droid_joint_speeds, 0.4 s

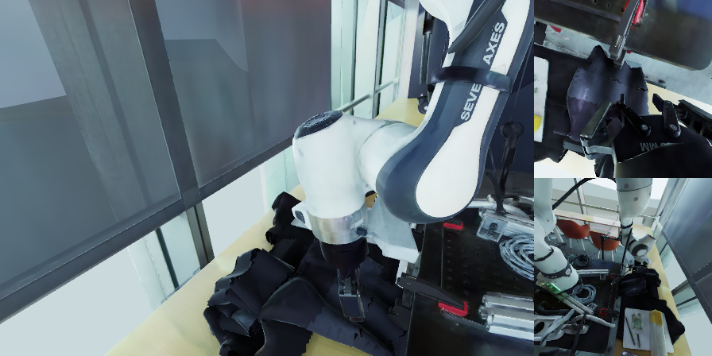R joints 16 32 10 -130 -14 150 17, 415 215 98, -17 -10 -98, -36 93 -3, 64. Camera 318 568 515, 56 -72 -41, -81 -58 -9

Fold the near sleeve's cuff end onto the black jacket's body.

[0.00, 0.00, 0.00, 0.00, -0.01, 0.00, 0.01, 0.28]
